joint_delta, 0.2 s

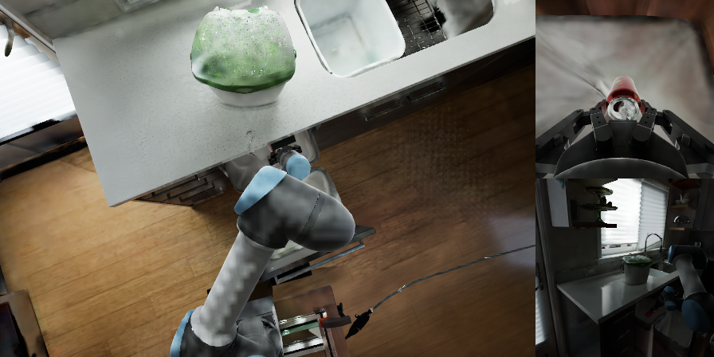R joints -222 -23 105 -188 -71 -47, 599 -248 -239, 42 6 -91, 14 -99 0, 63. Camera 360 -129 919, 12 -3 -99, -25 -97 0

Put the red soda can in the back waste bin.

R517522464527479508499
